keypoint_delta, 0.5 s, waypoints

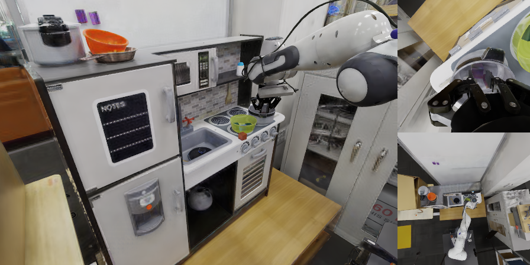R 295 426 945, 4 98 19, -100 4 -2, 31. Camera 469, -2 48 88, 100 3 0

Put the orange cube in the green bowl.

R474450455487501508497499496
